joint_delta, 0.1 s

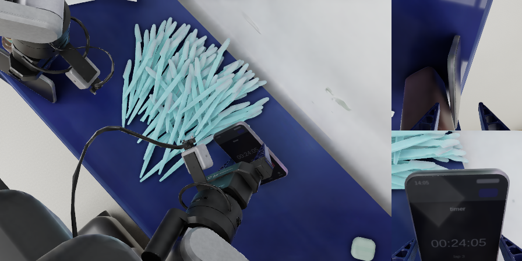R joints -47 -29 83 -119 12 82 -66, 352 21 96, 71 30 -63, 70 -30 65, 78. L joints -39 100 -58 -126 -95 -76 -56, 171 403 143, -26 11 -96, -94 -24 22, 40. Camera 199 -1 1021, 12 13 -98, 73 -68 0

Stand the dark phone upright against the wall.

R529530483532552505566483 L500500500500500500500501
